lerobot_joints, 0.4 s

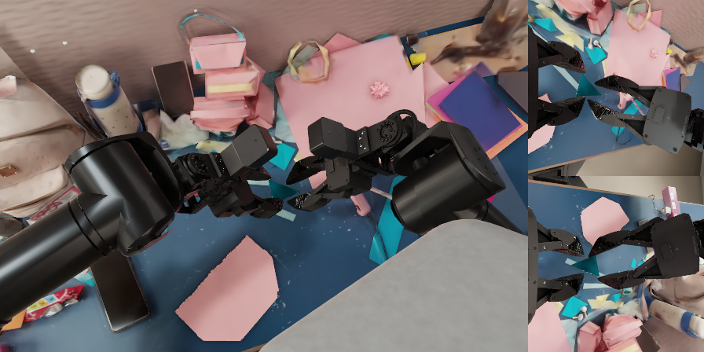R joints -9 -27 26 -127 27 58 76, 379 -70 134, 17 59 -79, 96 -27 0, 33. L joints -65 41 -81 -113 52 51 -18, 392 -37 138, 7 -61 -79, -99 -12 0, 46. Camera 151 58 873, 34 -11 -93, -31 -95 0
{"right_j1.pos": -8.7, "right_j2.pos": -27.4, "right_j3.pos": 25.8, "right_j4.pos": -127.3, "right_j5.pos": 27.0, "right_j6.pos": 58.1, "right_j7.pos": 75.5, "right_grip.pos": 36, "left_j1.pos": -64.8, "left_j2.pos": 41.0, "left_j3.pos": -80.6, "left_j4.pos": -113.1, "left_j5.pos": 51.6, "left_j6.pos": 50.8, "left_j7.pos": -17.9, "left_grip.pos": 50}

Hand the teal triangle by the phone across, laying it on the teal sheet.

{"right_j1.pos": -8.8, "right_j2.pos": -27.3, "right_j3.pos": 25.9, "right_j4.pos": -127.2, "right_j5.pos": 27.0, "right_j6.pos": 58.1, "right_j7.pos": 75.5, "right_grip.pos": 24, "left_j1.pos": -64.8, "left_j2.pos": 41.0, "left_j3.pos": -80.6, "left_j4.pos": -113.1, "left_j5.pos": 51.5, "left_j6.pos": 50.8, "left_j7.pos": -17.9, "left_grip.pos": 46}
